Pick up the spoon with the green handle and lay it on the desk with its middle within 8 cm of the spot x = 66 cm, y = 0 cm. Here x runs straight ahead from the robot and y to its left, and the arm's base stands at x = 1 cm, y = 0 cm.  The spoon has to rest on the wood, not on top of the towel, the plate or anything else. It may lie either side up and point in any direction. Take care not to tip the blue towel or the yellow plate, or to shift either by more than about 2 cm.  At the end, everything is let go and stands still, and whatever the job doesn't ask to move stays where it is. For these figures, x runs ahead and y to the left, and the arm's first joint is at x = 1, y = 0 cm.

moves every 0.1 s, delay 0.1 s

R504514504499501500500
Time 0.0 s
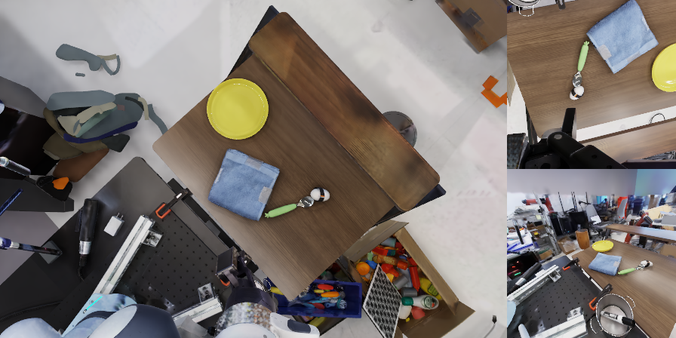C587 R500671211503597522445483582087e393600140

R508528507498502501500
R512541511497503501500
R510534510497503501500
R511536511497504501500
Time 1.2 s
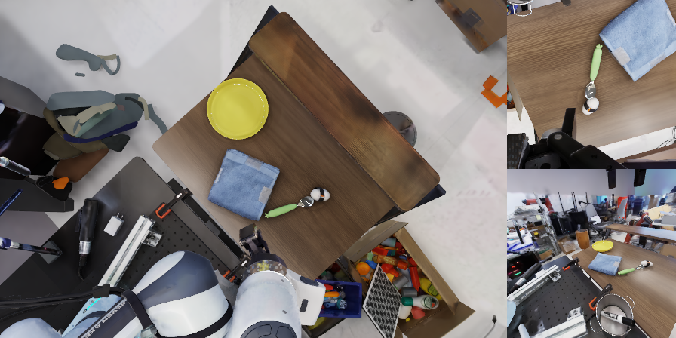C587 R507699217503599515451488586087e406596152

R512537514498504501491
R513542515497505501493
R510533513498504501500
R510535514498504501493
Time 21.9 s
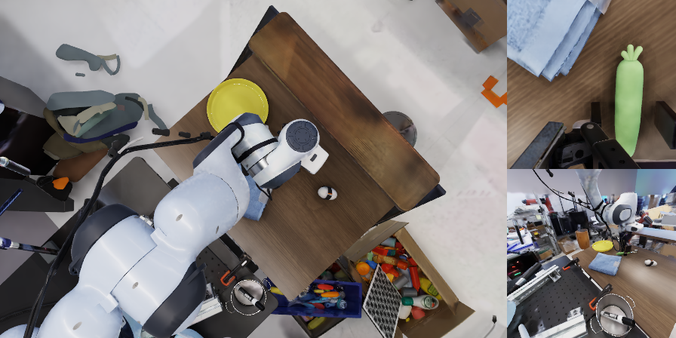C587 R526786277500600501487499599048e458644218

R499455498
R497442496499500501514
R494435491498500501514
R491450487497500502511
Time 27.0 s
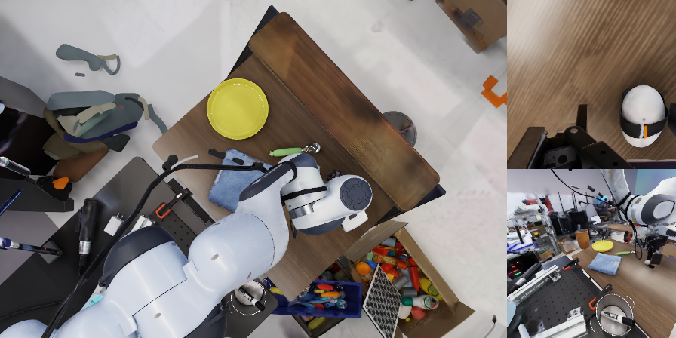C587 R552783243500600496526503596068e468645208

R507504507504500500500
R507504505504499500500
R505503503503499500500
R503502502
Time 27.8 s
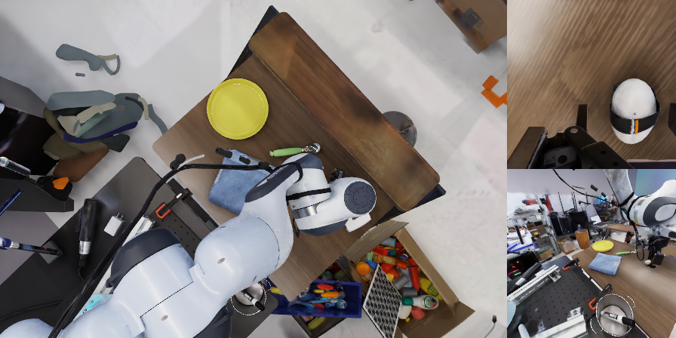C587 R555784245500600501526499597068e469647207

hold
hold
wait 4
R499499499499500500486
R500499500499500500486
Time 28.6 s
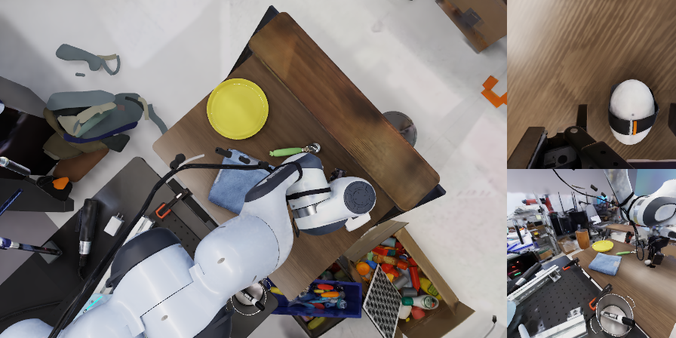C587 R554784245500600501526499597067e469647207

R500499500499500500460
R500499500499500500460
R500499500499500500460
R500499500499500500460
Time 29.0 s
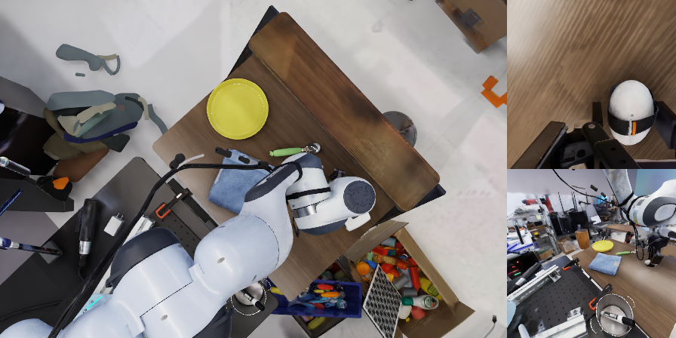C587 R554784245500600501526499597037e469647207

R500500500500500500463
R500500499500500500470
R500500499500500500470
R500500499500500500470
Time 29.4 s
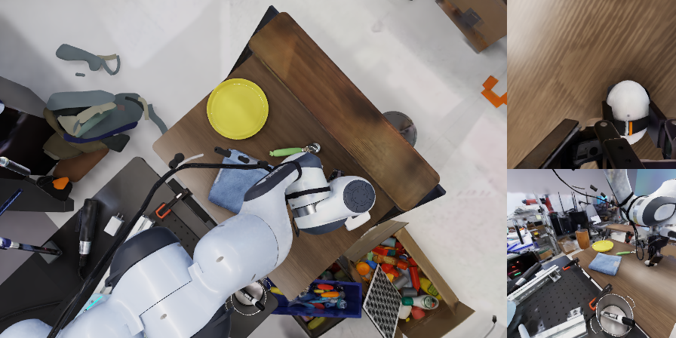C587 R554784245500600500525500597030e469647207

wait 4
R497498499500499500490
R495495499500497500490
R492495498500496500490
R489496498500494500490
R486496497500494500490
R487496497500495500490
R488497498500495500490
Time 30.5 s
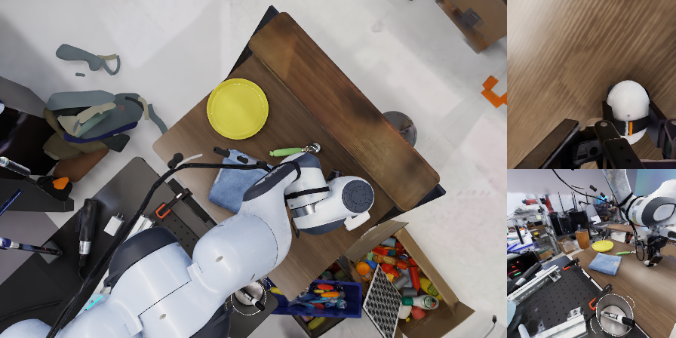C587 R553784245500600500521500598030e469646208

R489498498500495499490
R491498498500496499490
R492498499501497499490
R493497499
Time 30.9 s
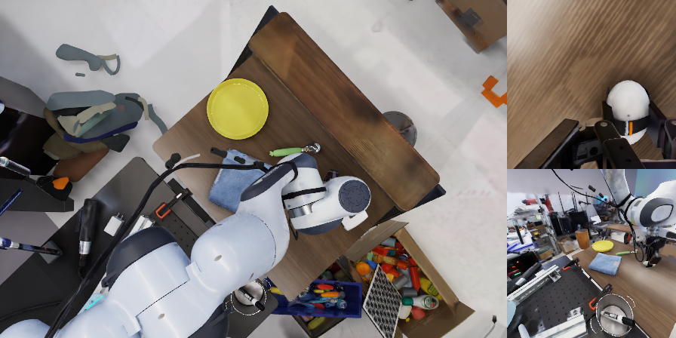C587 R552784244500600500519500598030e468646208

R494496499
R494496499
R494496499
R494496499
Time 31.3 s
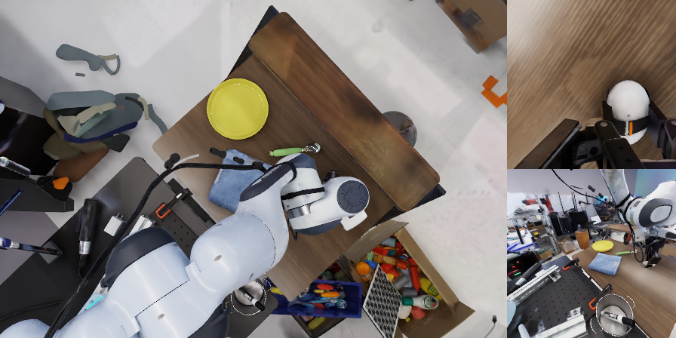C587 R552784244501600500518500598030e468645208

R496497499
R498498499
hold
R502500499
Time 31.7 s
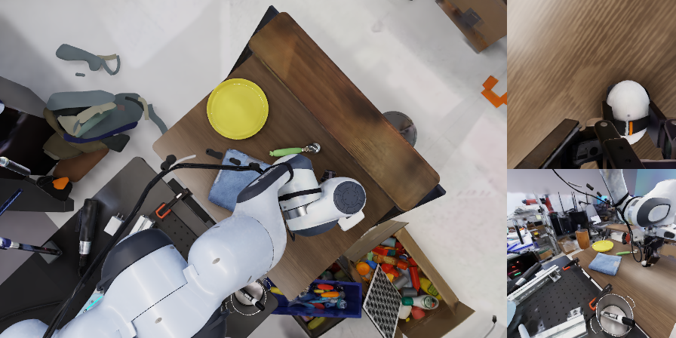C587 R550783244501600501517499599030e468643207

R502501500
R502501501
R501501501
R501501502
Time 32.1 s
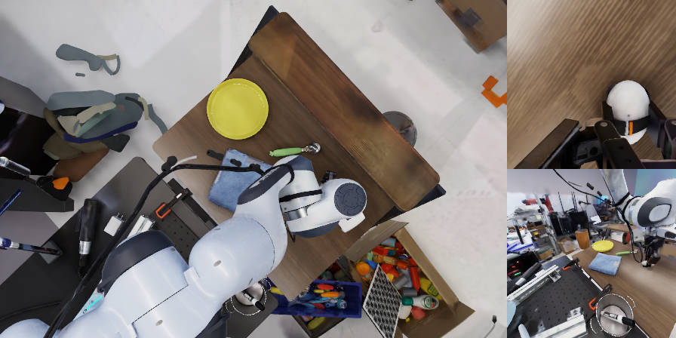C587 R550783244501600501517499598030e468643206

R501501501
R502501501
R502501501
R502501501
R502502501
R502502501499500500538
R502503501499500500538
R502503501499500500538
R501503500500500500529
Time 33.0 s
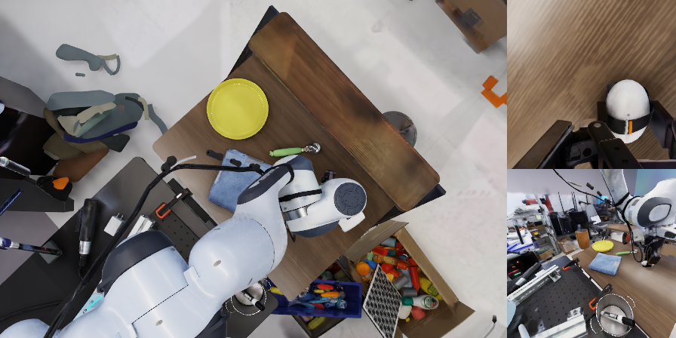C587 R550783244501600501517499599043e468643207

R501503500500500500520
R501502500500500500511
R501496500
R501489500
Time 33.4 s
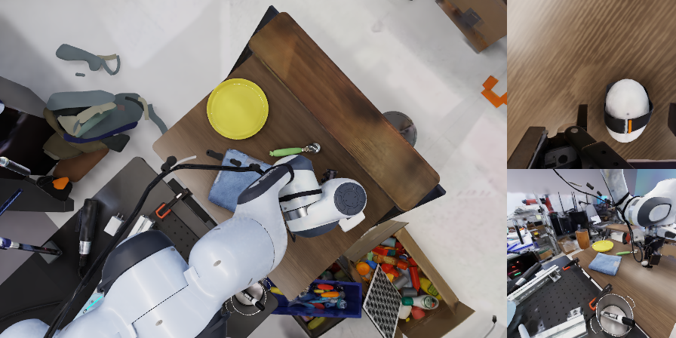C587 R550783244501600501517499599068e468643206

R501465500500500500519
R500442499499501501519
R497422498499501501516
R493411496499501502506
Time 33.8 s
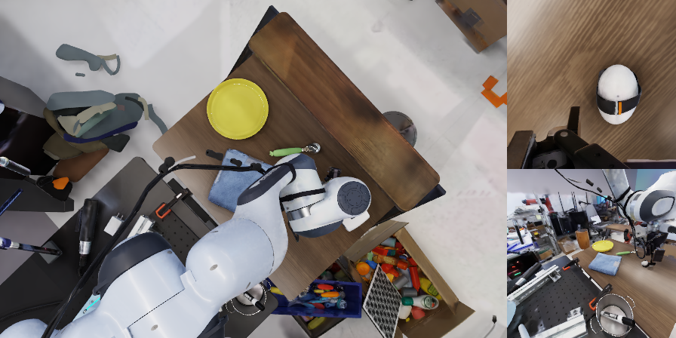C587 R553773245502600501516498599087e466638205

R488432495499502502500
R483459492498502503500
R482484491498502503500
R483499491497502503500
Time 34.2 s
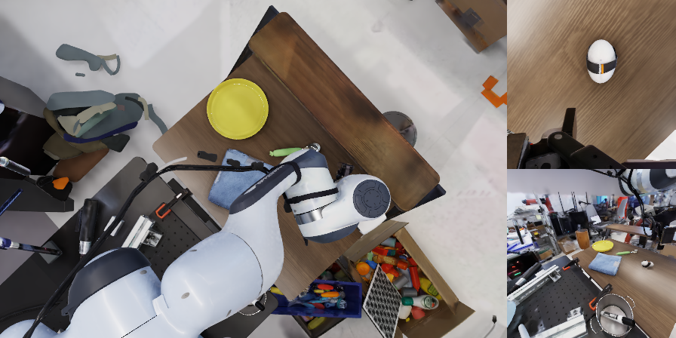C587 R554756246502600503516497599086e462630202

R485502492497502502500
R488500494498502502500
R491498496
R494495497
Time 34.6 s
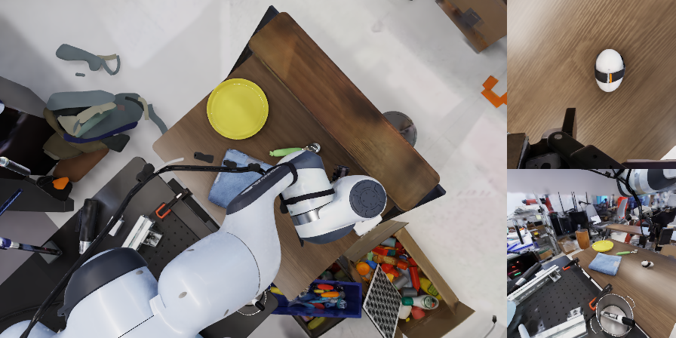C587 R552758245501600501517499599086e461629202

R497494498
R498495499
R499497500
hold
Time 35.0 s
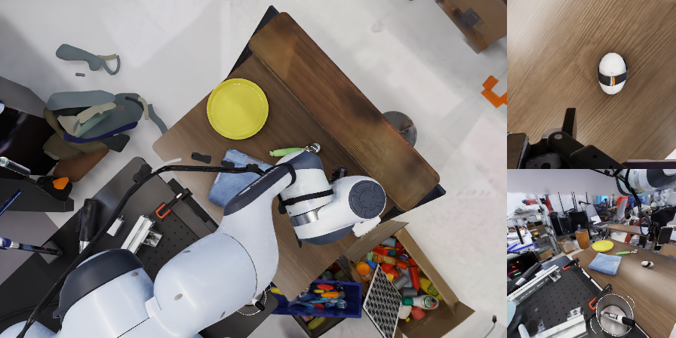C587 R550756244500600500517500598086e460628202

hold
R500503501
R501502501
R501502501
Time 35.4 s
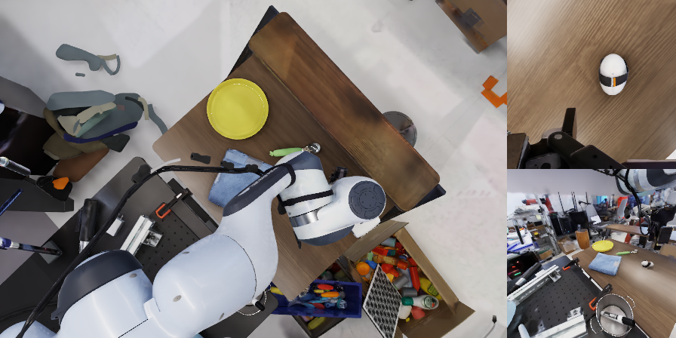C587 R550756244500600500517500598086e460627201

R502501501
R502501501
R502501501
R502501501
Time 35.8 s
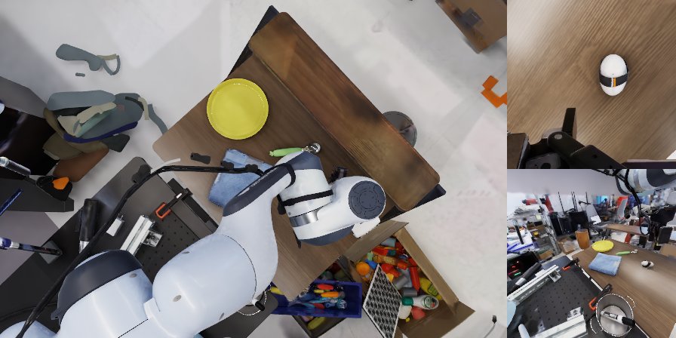C587 R550756244500600500517500598086e459627201

R502501501
R502501501
R502501501
R502501501
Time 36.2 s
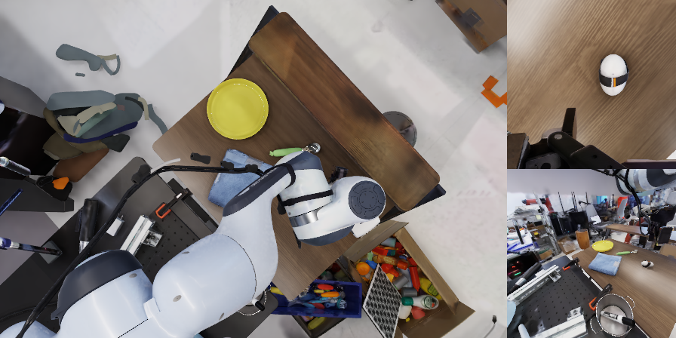C587 R550756244500600500517500598086e459627201

R502501501
R502501501
R502501501
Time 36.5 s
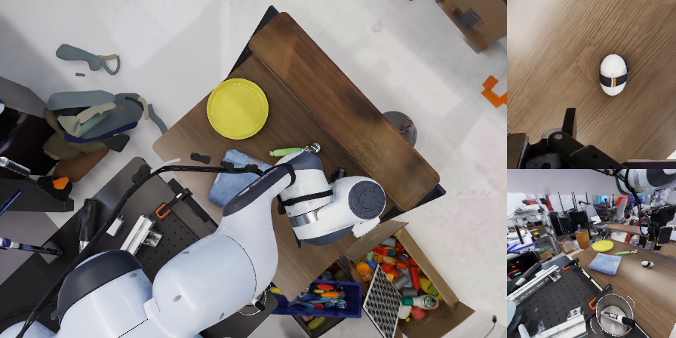C587 R550756244500600500517500598086e459627201

R502501501
R502501501
R502501501
done
